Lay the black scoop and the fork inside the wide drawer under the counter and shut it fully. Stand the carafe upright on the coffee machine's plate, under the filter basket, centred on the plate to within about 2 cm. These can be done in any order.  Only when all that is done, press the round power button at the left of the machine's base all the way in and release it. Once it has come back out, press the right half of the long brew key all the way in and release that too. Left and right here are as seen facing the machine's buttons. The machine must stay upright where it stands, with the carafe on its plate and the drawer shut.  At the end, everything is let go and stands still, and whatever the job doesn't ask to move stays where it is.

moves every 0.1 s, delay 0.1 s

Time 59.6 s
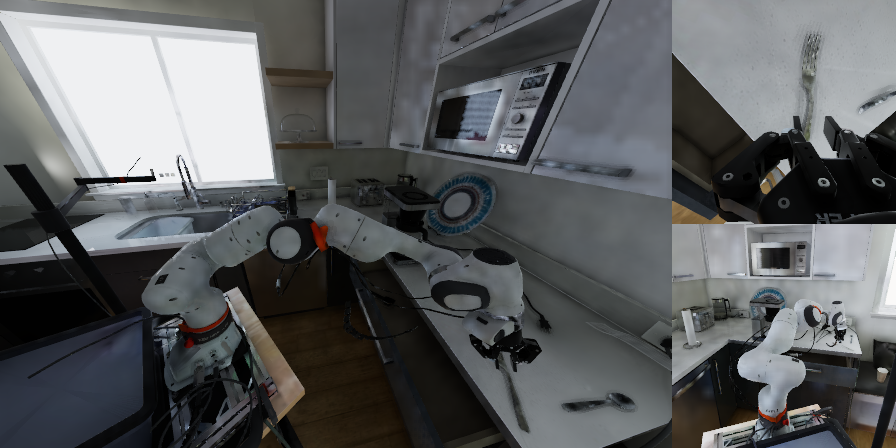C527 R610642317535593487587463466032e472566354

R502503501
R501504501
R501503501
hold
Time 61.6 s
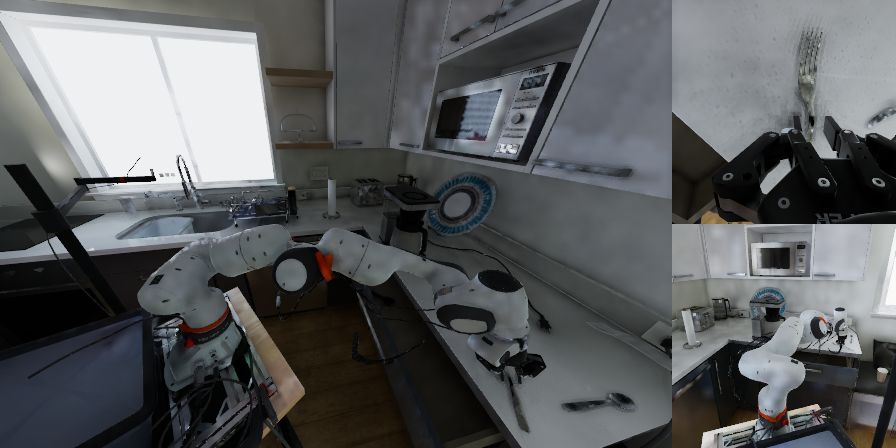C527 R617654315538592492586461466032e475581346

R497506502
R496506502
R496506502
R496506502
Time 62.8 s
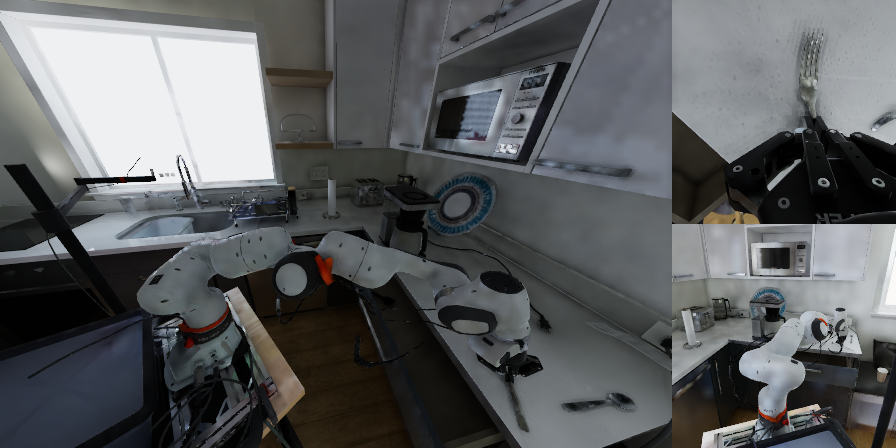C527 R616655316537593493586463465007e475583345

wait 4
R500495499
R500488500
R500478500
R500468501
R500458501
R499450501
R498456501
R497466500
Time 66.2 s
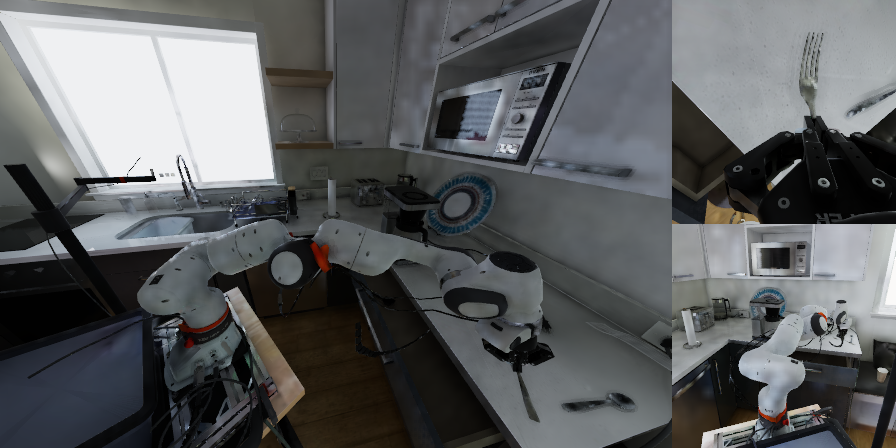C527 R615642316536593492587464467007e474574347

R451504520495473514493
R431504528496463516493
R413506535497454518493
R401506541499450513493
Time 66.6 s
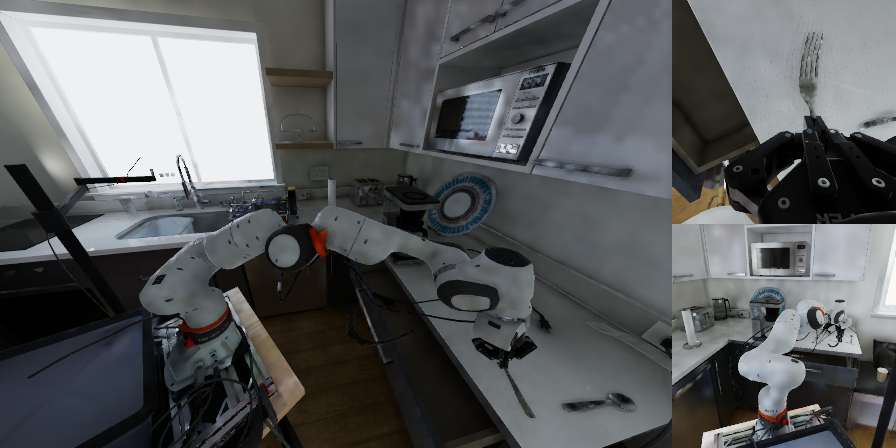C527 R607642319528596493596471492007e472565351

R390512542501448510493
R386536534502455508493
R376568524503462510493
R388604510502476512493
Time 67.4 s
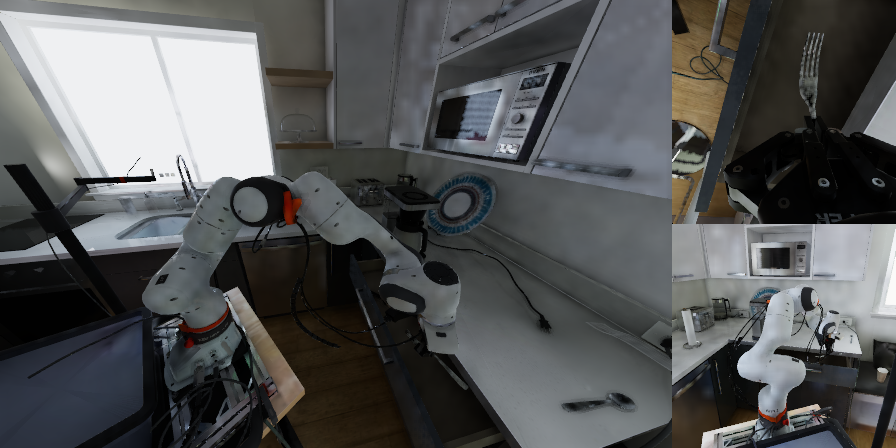C527 R569663334518598508582481553007e459540356

R514549499502481497493
R519545497502477497493
R523544496502475497493
R523542495502480497493
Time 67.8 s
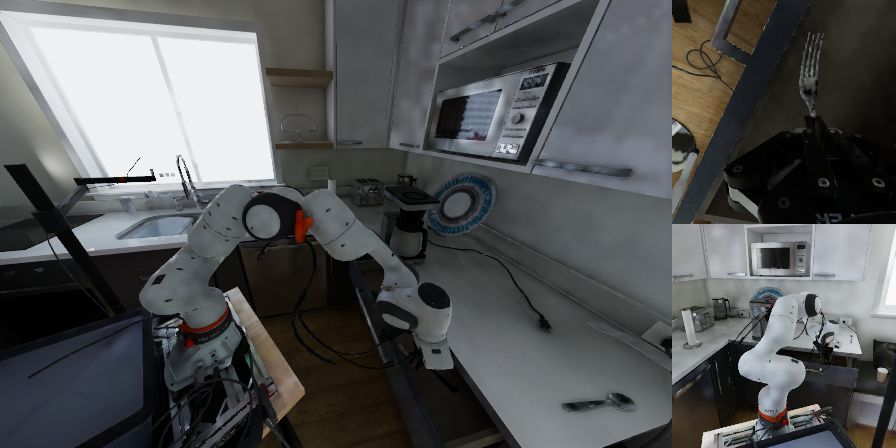C527 R569675336516598511572481567007e463546353

R520540496502485497493
R517534496502490498493
R516529497502493498493
R514519497501495497493
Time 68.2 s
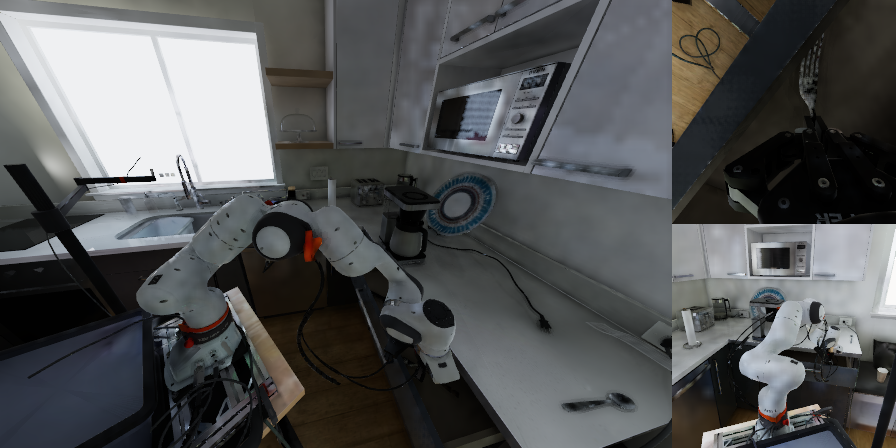C527 R571686336514598514562480576007e468554350

R513512496501497497493
R512506496501498497493
R511504495502499497493
R510503495502499498515
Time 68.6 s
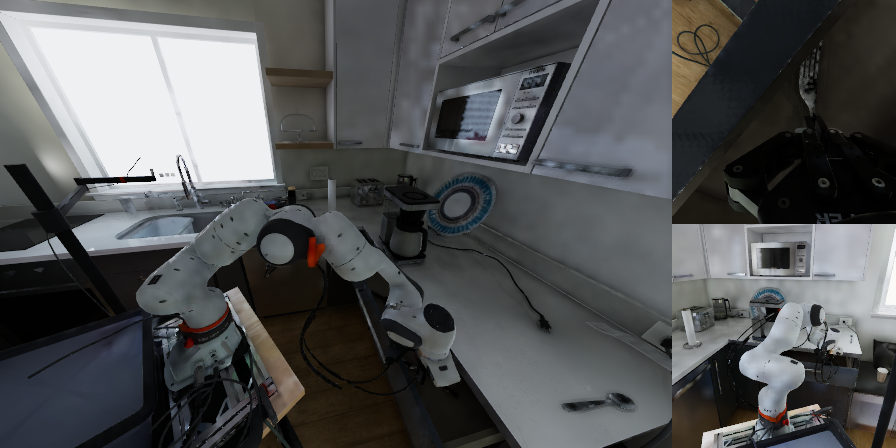C527 R572689336514598514560480578007e469557350

R509504495502499498515
R508504496501499498514
R505504498501499499505
R503504500
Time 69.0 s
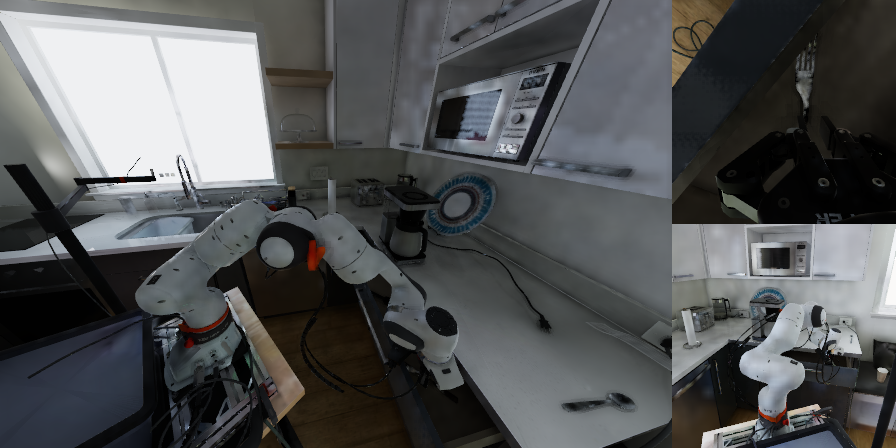C527 R574689334516598515559478578022e470558348

R501502502
hold
hold
hold
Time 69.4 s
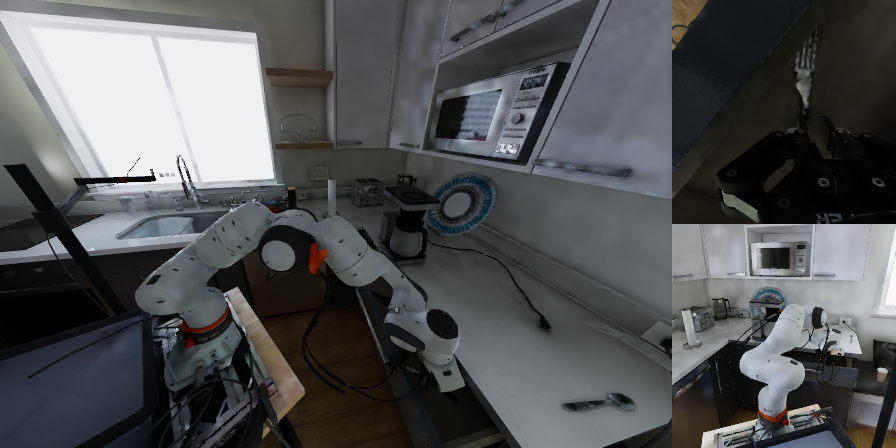C527 R575690335516597516558478578022e470559348

R499499500
R498499500
R498499500
R498499500
R498499500
R498499500
R498499500
R498499500
R498499500
R498499500
R498499500
R498499500
R498499500
R498499500
R498499499
R498485499500503500500
R497471499500506500500
R493456499500507500500
R489446500500507501500
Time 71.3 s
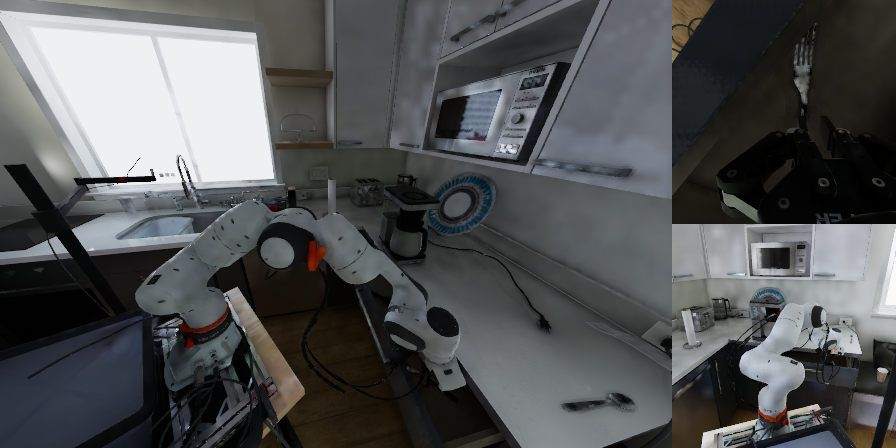C527 R575687334517597515560478577022e469557349

R480439505500502502513
R474435510499498503513
R462439517497489504511
R453443522494481506500
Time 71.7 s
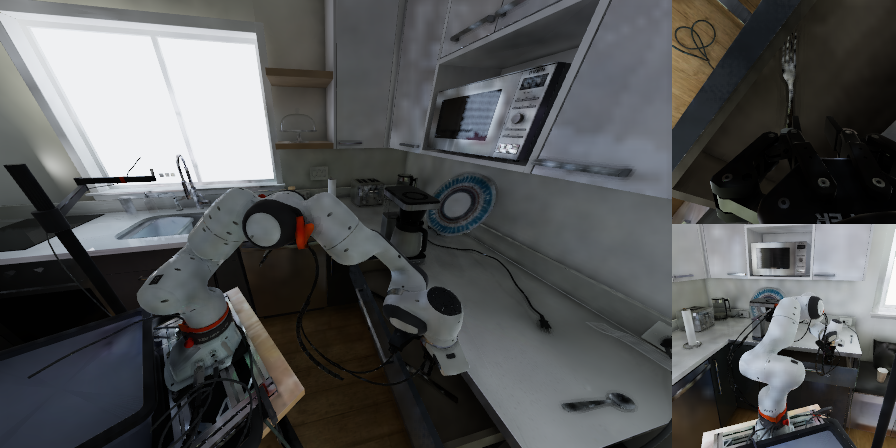C527 R573670335518597514560478577034e463545351

R433461523492472507500
R418476522491466508500
R406489519491461509500
R401494516491459509500
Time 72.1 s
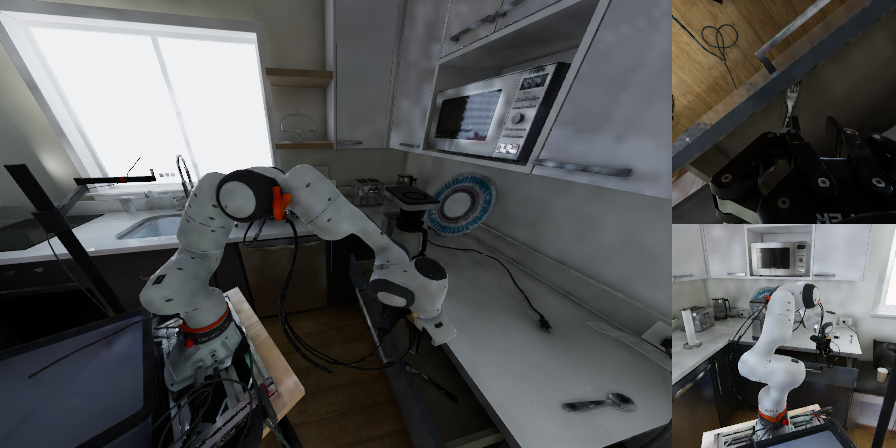C527 R557658342509599511538487591035e452532354

R408499515491461508500
R418502515492464506500
R440515516494470504500
R459527516495475502500
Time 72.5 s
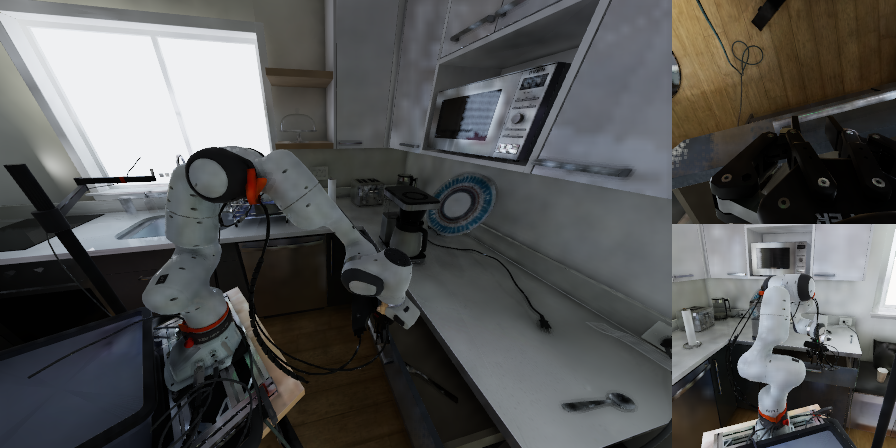C527 R529660348495600504503496600035e441522356

R482543515496481500500
R499555515497486499500
R514550512497490498500
R524543510498493498500
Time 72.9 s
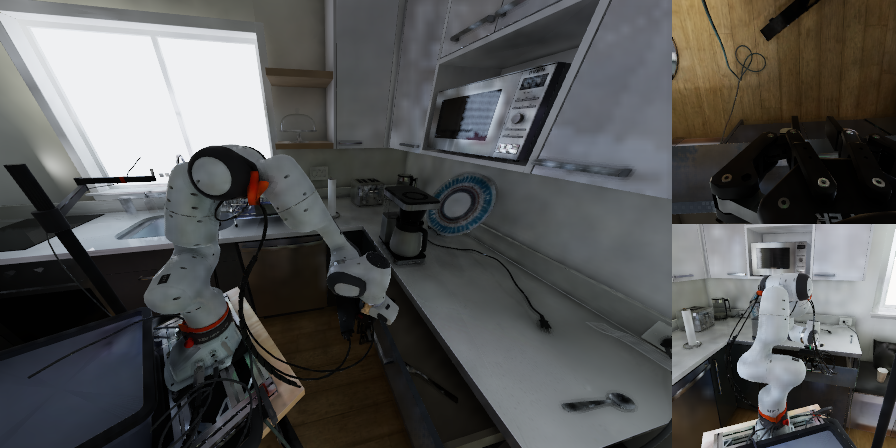C527 R519671353492600501485498599035e441522358

R533527508498495498500
R540514507499497497500
R543505507500498496500
R542502507500498497500
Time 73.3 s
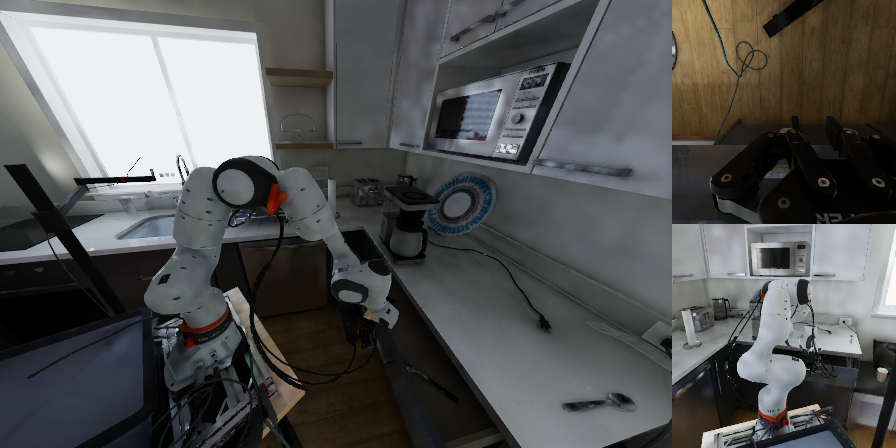C527 R522679355492600499482500598035e447528360

R540502507500498497500
R539504508
R548506510502499492500
R558508513503499486500
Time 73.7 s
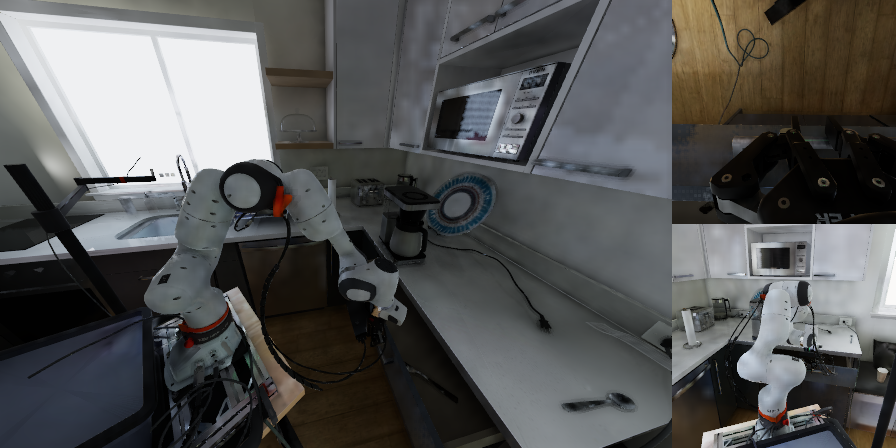C527 R530678356495600499481500598035e450530360

R576508516505499477500
R590509519506500470500
R597509520507500468500
R598509520507500468500
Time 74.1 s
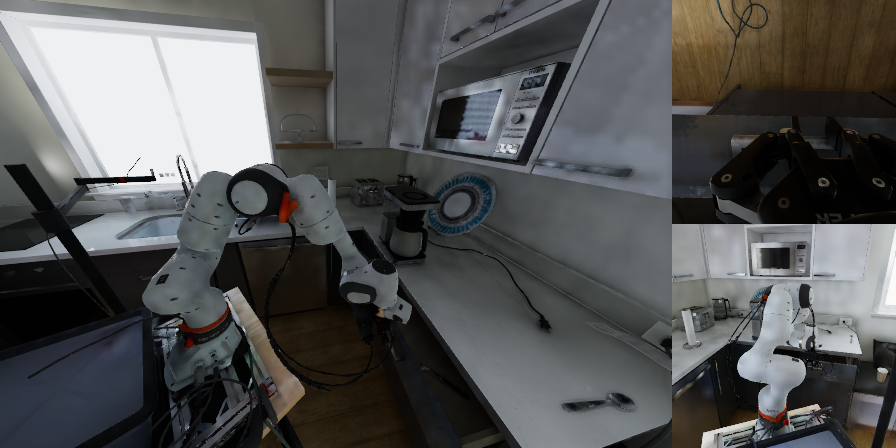C527 R543679358513599502480501598035e453534359

R593508519506500472500
R589507517506500476500
R577505514505500482500
R568504512504500487500
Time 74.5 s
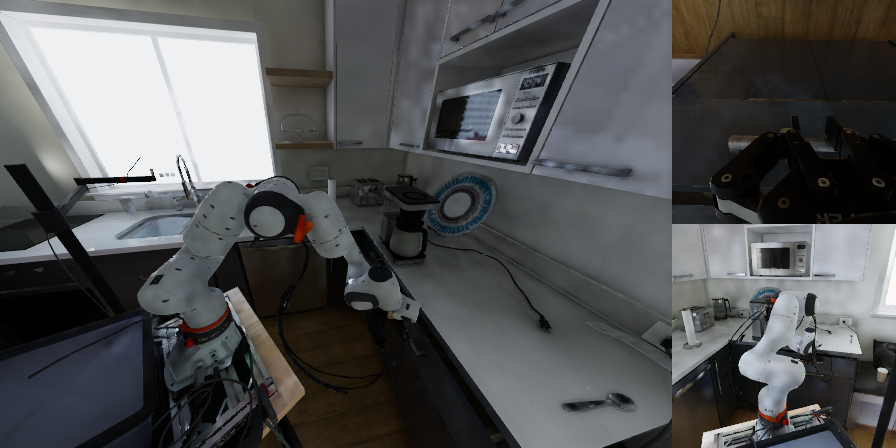C527 R563680363536593506480501598035e461542356

R559502510503500490500
R553500509502500492500
R542500507502500494500
R533500505501500495500
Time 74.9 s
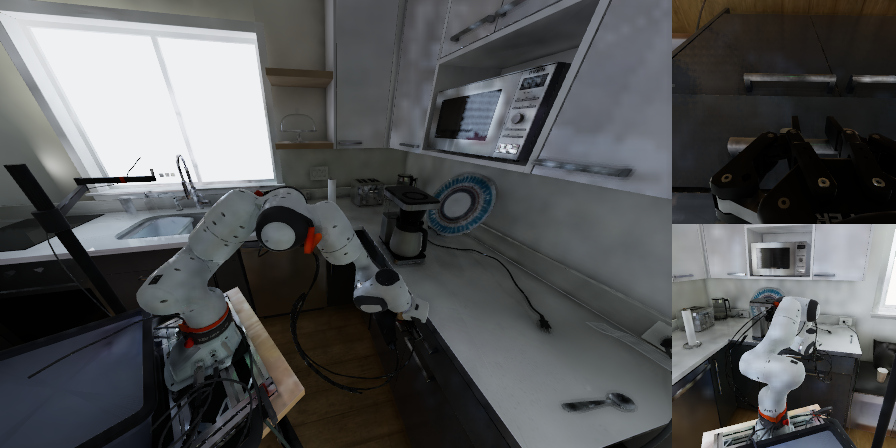C527 R574681365543590508480500598035e465549355

R526500504501500496500
R521500503501500497500
R518500502
R518499502
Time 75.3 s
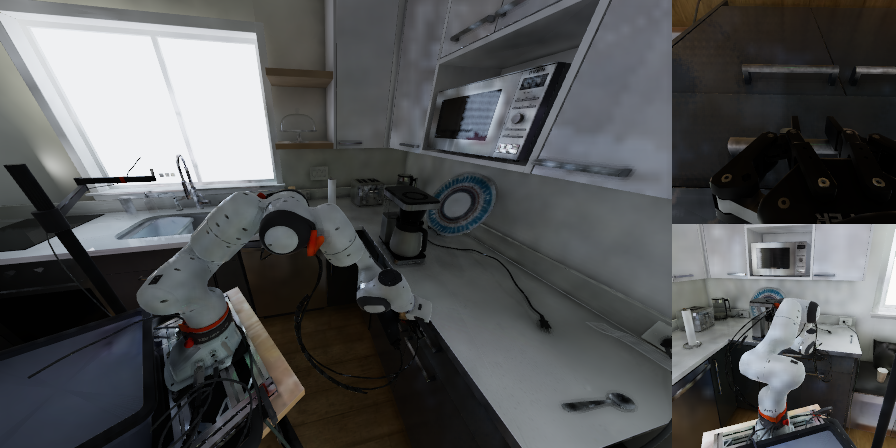C527 R577681366544589508480500598035e466551356

R517499502
R515497502
R512496502
R511494502
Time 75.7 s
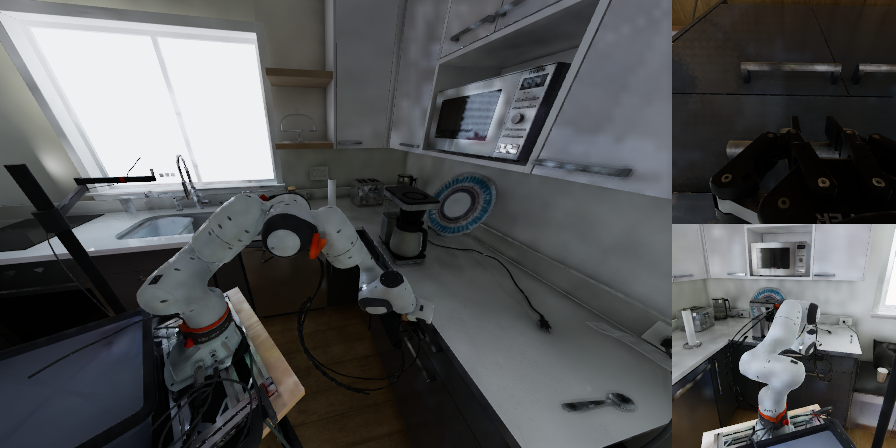C527 R579683366544589509481500598035e467553356

R510493502
R510492502
R510492502
R510492502
R510492502
R510491502
R509491502
R509491502
R495491499
R480490496
R467485493
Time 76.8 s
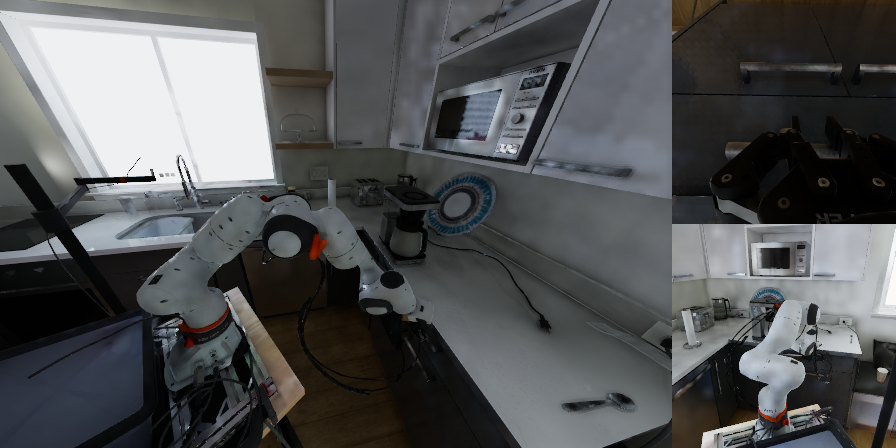C527 R579683366544589509481500598035e467553355

R455480491
R452459491
R453439492
R460424501498493501500
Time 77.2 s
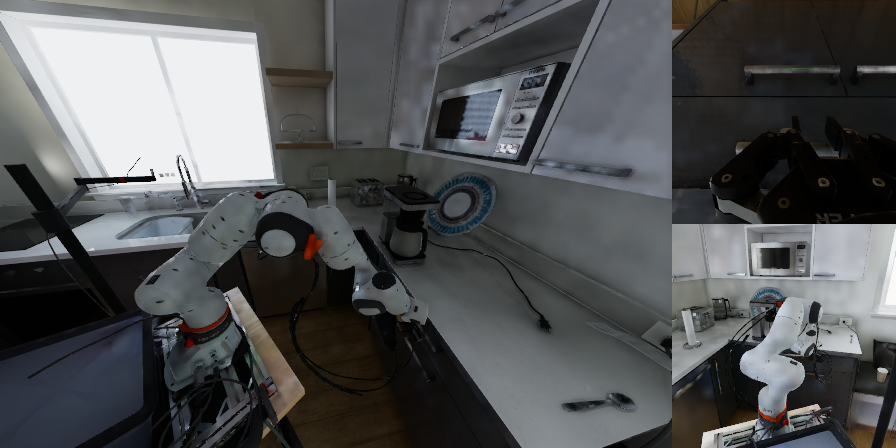C527 R575679364548587509482500598035e465548352

R463418509497488501500
R469427525495477500500
R475438537493467498500
R483454548490459495465
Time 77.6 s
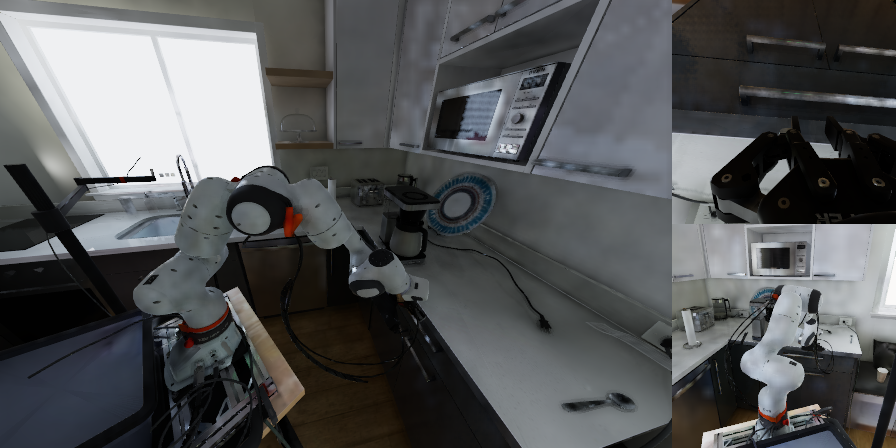C527 R574655369551585514469503595035e455535350

R490466554488454493465
R496477560487451490468
R503482564487450487478
R510488568488451484488
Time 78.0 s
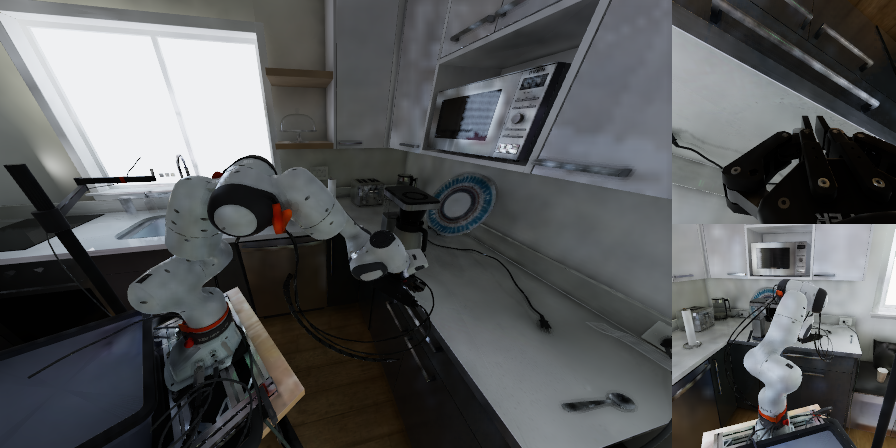C527 R574641390550582529427521565002e452532343

R515494570489451482500
R518503572489452480500
R521509573489453478500e537551488
R519519567491459479500
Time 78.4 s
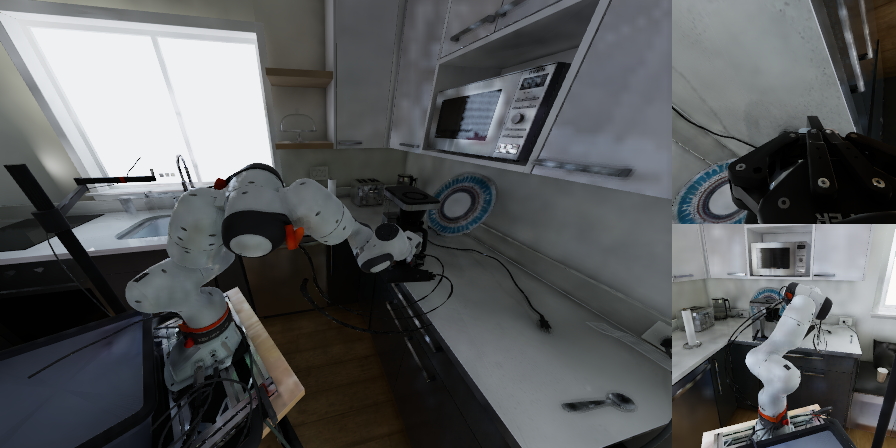C527 R579637409549577542413541527000e457539339

R517526561493464481500
R511535548496475487500
R506541538498484492500
R502531525499491496500
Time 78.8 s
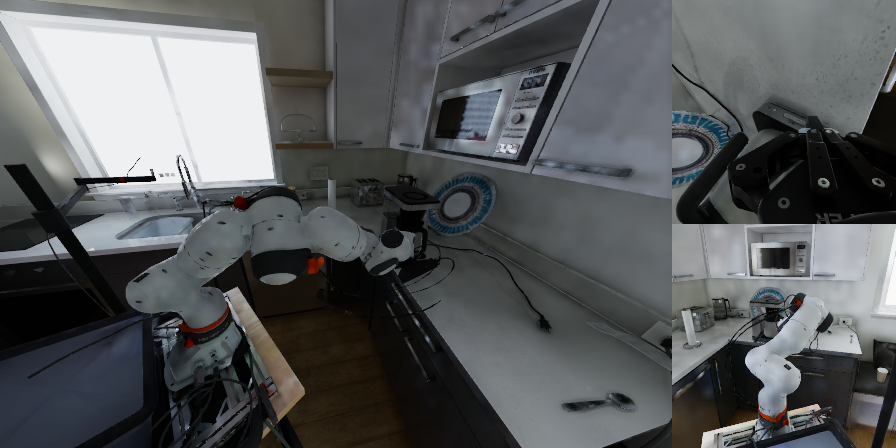C527 R583644424546572552418557495000e466553338

R500517517499495497500
R500505510499497497500
R499498507498498497500
R497497505498499498500
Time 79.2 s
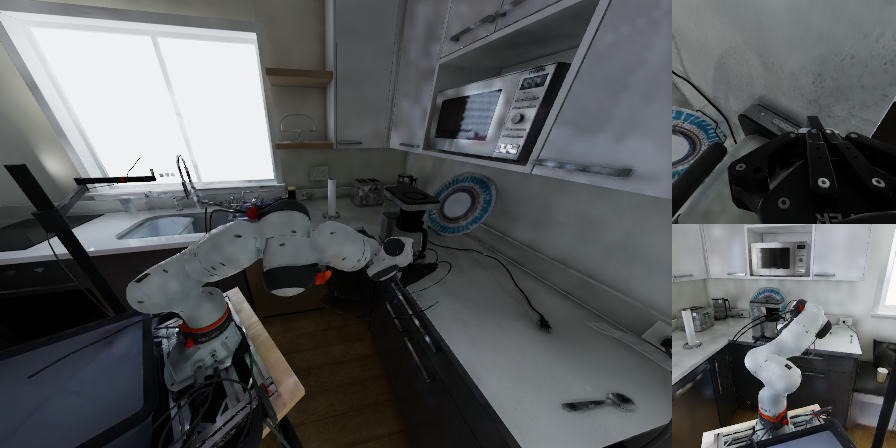C527 R585651428545571555419558491000e470560339

R495499506
R494500504
R495500502
R496500498
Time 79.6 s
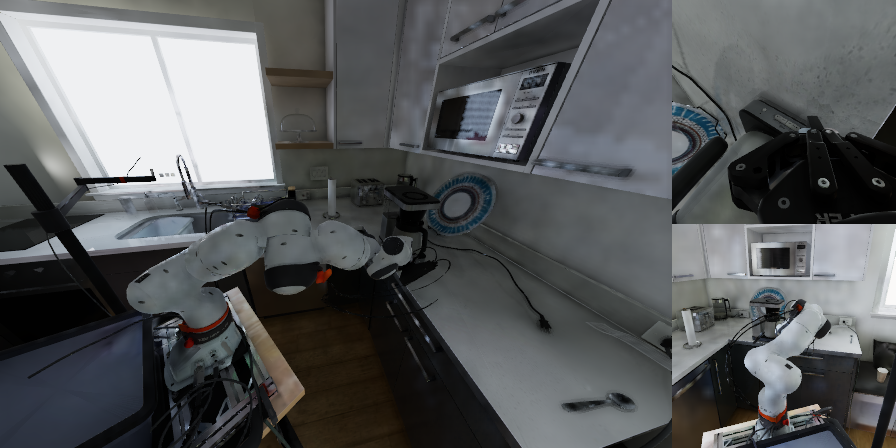C527 R584651430545570555420559490000e470560340

R496499496
R496498496
R496498497
R496499499
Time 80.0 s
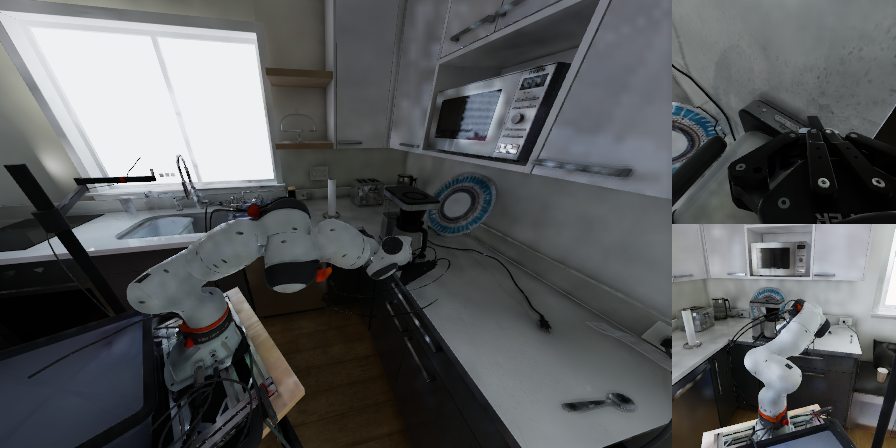C527 R584650430546571554421560489000e470560340

R497500500
R498501500
hold
hold
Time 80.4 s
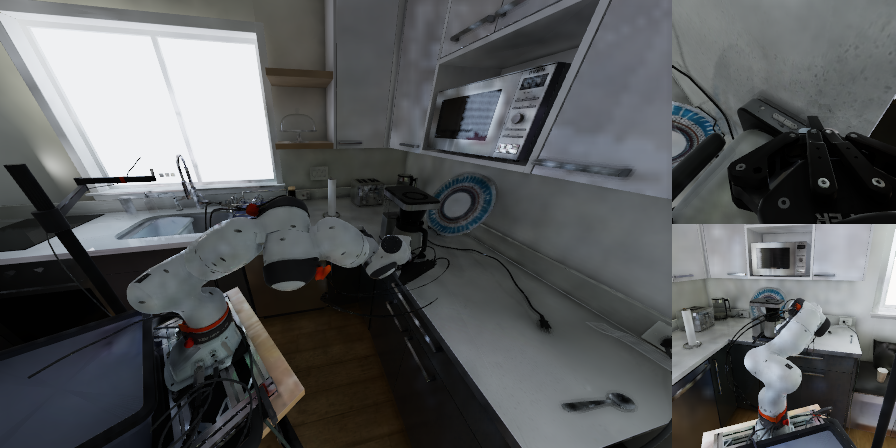C527 R584650430546571553420559489000e469559340

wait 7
R499501504
R499502507
R498503510501499500500
R498504513
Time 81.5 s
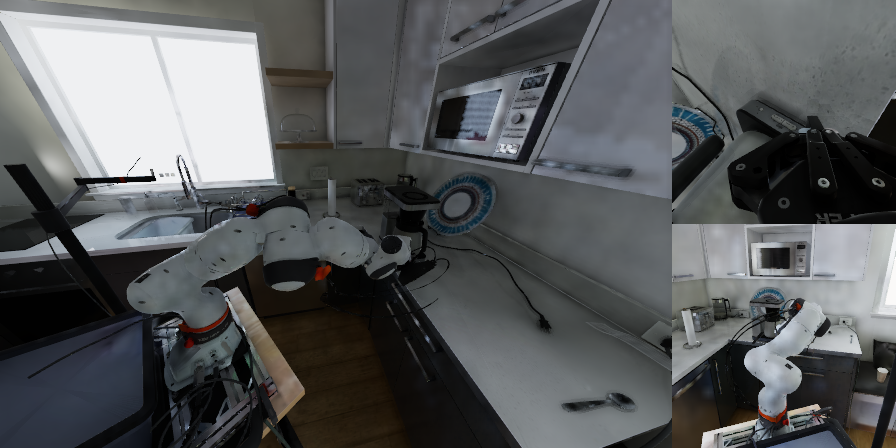C527 R583651430545571553420559489000e469559340

R499504512
R501503510
R502503507
R503503505
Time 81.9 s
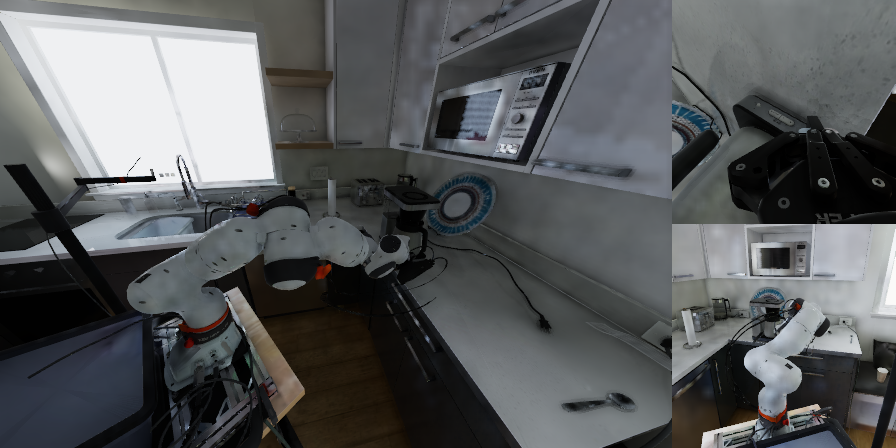C527 R582651431545571554420559489000e469559341

R503503505
R503503505
R503503505
R503503504
R503502505
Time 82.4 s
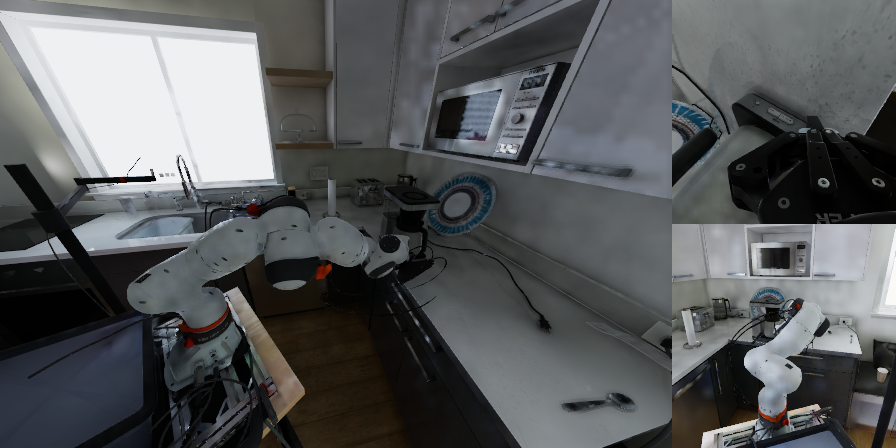C527 R582651432545571554420559489000e470559341

R504501507
R503500509
R502500510
R502499507
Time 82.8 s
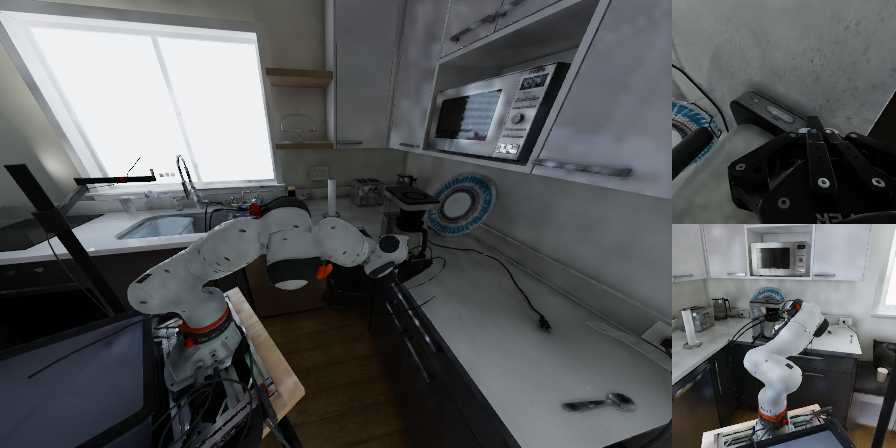C527 R582652434545571554420559489000e470560343

R501499507
R500499507
R500498507
R500498507
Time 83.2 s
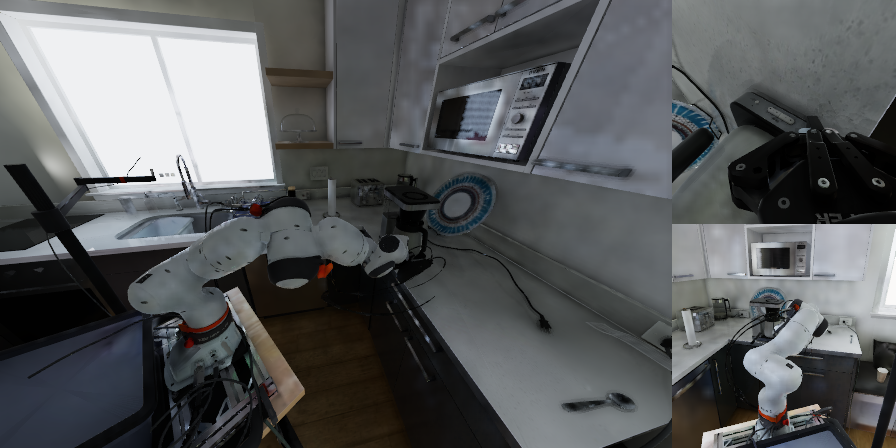C527 R583652434545571554420559489000e470560343

R500498506
R500498506
R499498506
R499498506
R499498506
R499498506
R499498506
R498498506
R500498496
R501498486
R507498482
R513499477
R523500480
R530503484
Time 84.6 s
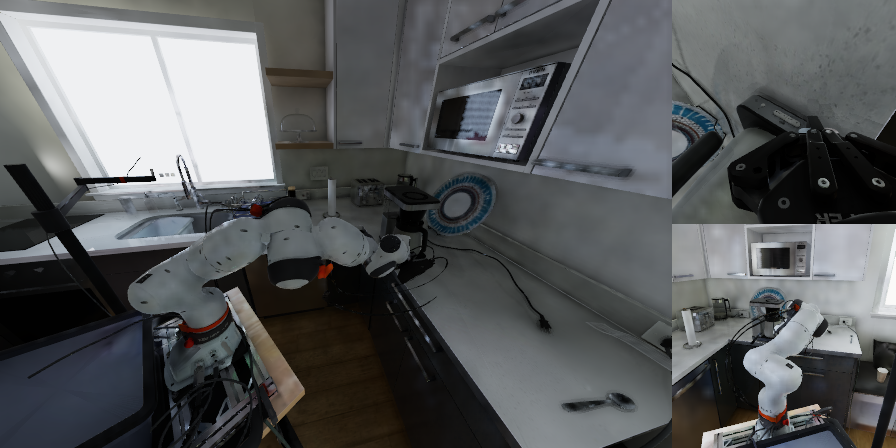C527 R585651433547570554420560491000e470561343

R536504490
R540505494
R531506495
R521507493
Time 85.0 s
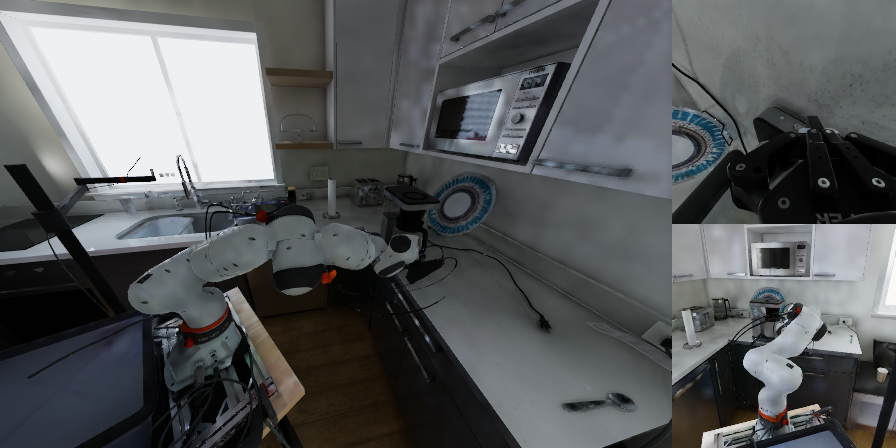C527 R594650432546570554420559491000e472566344

R512507491
R507506488
R504505486
R503504486498497501500
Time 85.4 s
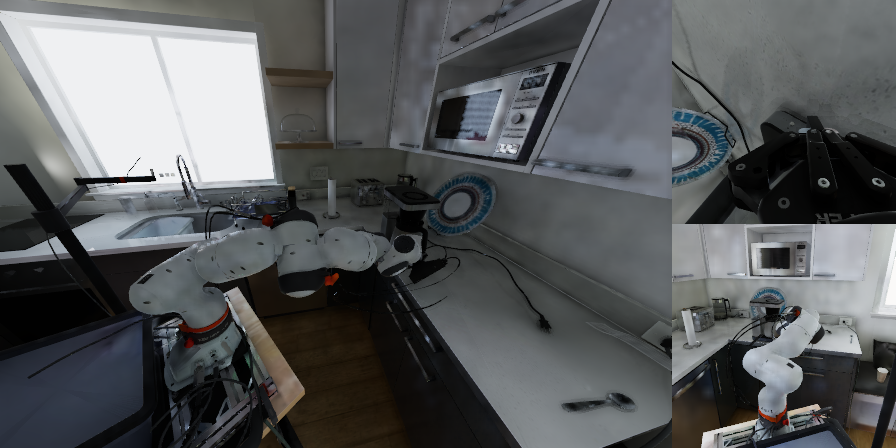C527 R597651434547570554420560491000e474570346

R502503487
R501502490
R499501494
R498501499
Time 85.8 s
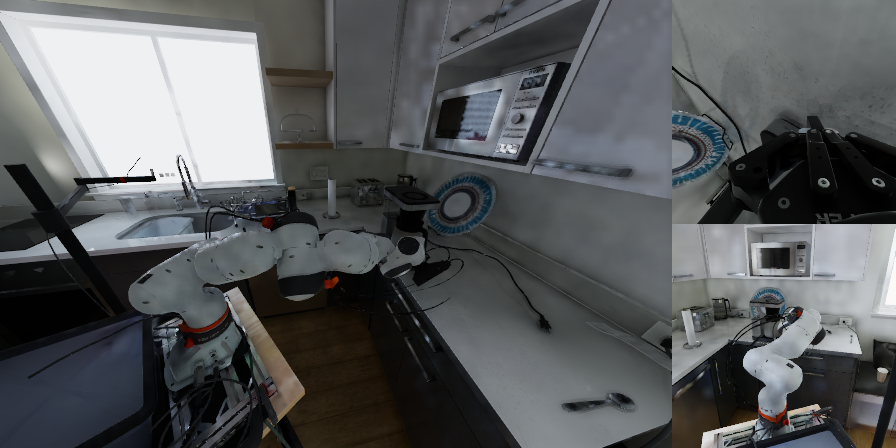C527 R598652430545571554420559489000e474571345

R497500502
R497500503
R498500501
hold
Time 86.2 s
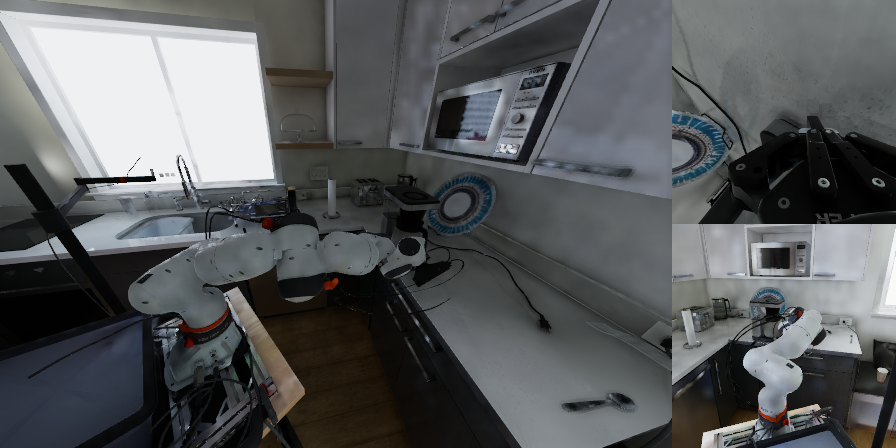C527 R598652431545571555420559489000e474572345

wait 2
R498500504
R497500508
R497499511
R497499513
R499499509
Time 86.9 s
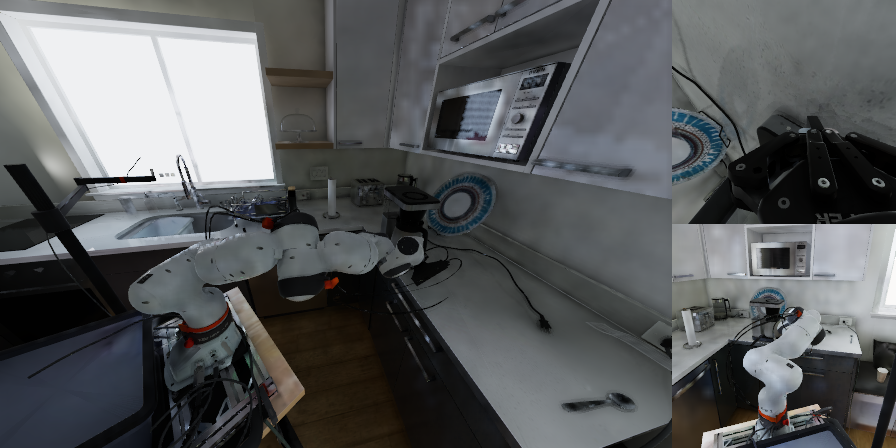C527 R597652433544571555420559488000e474572345

R501499504
R503499499500503499500
R504499497500503499500
R504499497500503499500
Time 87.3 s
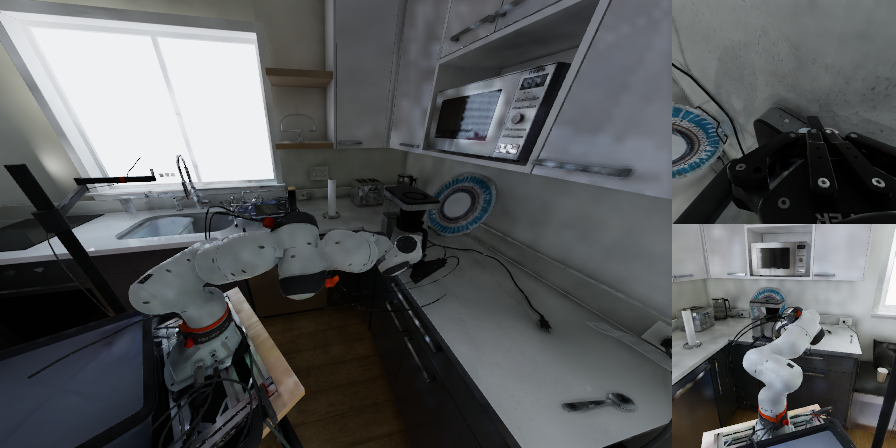C527 R596652435543571556420559487000e474572346

R504498497500503499500
R503498499
R502497500
R500497504
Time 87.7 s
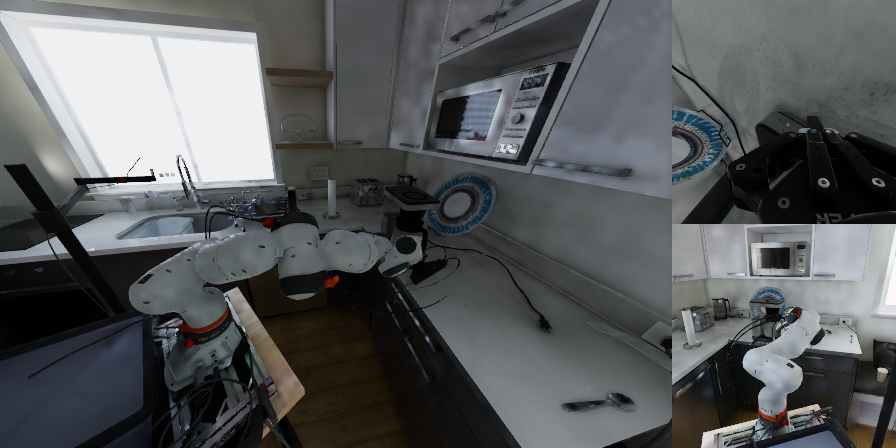C527 R597653435545570555420559489000e474572347

R499497506
R499498509
R499499509
R500500507
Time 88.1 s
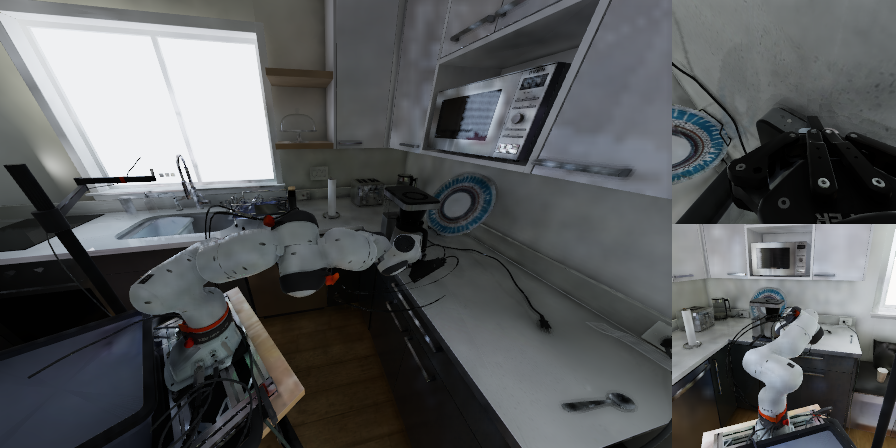C527 R596652436545571555420559489000e474571348

R499500506
R499500506
R499499506
R499499506
R499499506
R499499506
R498499506
R498499506
R498499506
R498499505
R498499505
R498499505
R500498495
R501497484
R499491472
R496486459
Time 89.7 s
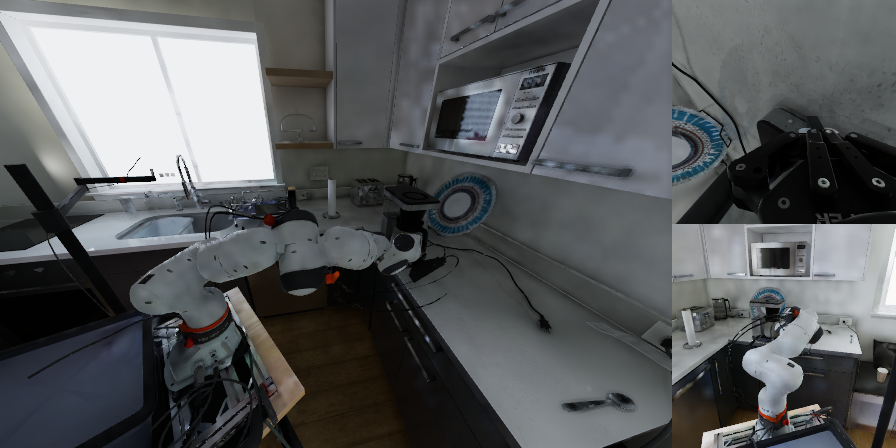C527 R597652436546571554420560489000e474570348

R486476448500499501540
R476469442499498501540
R467462442498497501540
R460459445498496501540
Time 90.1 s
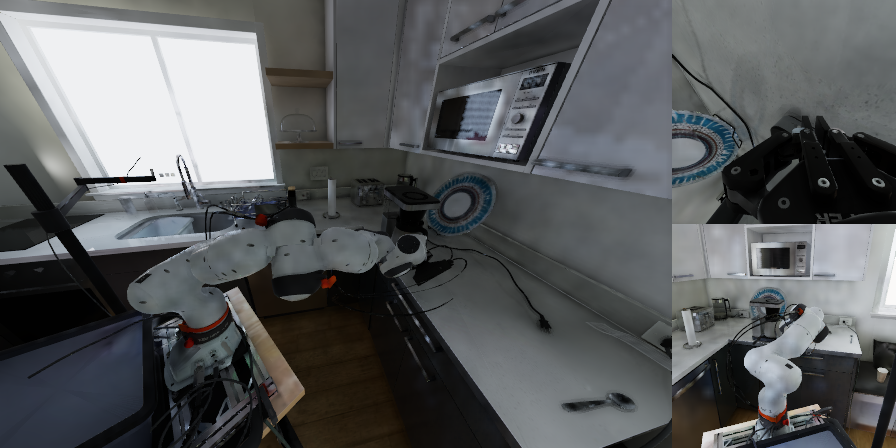C527 R597645425547569554420560493016e472566340

R464471460497496501540
R470485474497496501540
R477497486497496501540
R483502493498496501538
